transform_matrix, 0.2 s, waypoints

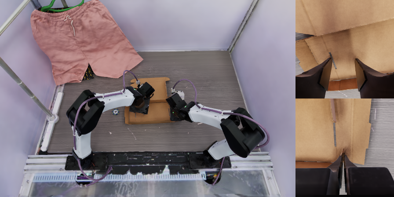R 236 -147 21, 48 8 -87, 4 -100 -7, 0. L 277 42 19, 35 -5 -94, -19 -98 -2, 49. Camera -170 -9 944, 50 0 -87, -1 -100 -1
right matrix: 0.877 0.042 0.478 0.236 0.004 -0.997 0.082 -0.147 0.480 -0.070 -0.875 0.021; gripper: 0.000
left matrix: 0.918 -0.187 0.349 0.277 -0.183 -0.982 -0.047 0.042 0.352 -0.021 -0.936 0.019; gripper: 0.049

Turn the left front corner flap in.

right matrix: 0.875 0.053 0.481 0.241 -0.002 -0.994 0.112 -0.136 0.484 -0.099 -0.869 0.031
left matrix: 0.921 -0.177 0.347 0.278 -0.170 -0.984 -0.050 0.038 0.351 -0.013 -0.936 -0.001; gripper: 0.050
